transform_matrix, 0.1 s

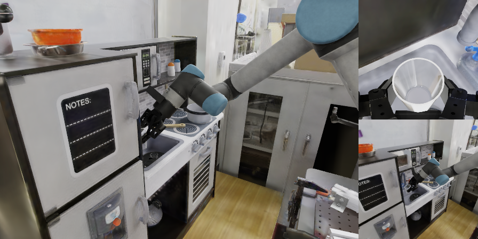R 753 209 71, 39 59 -71, 87 -49 7, 48. Camera 232 745 440, 51 -77 -39, -83 -56 0
matrix: 0.308 0.868 0.390 0.753 0.640 -0.492 0.590 0.209 0.704 0.068 -0.707 0.071; gripper: 0.048

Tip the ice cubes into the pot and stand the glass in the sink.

matrix: 0.337 0.866 0.370 0.750 0.578 -0.500 0.645 0.234 0.743 -0.004 -0.669 0.074; gripper: 0.008
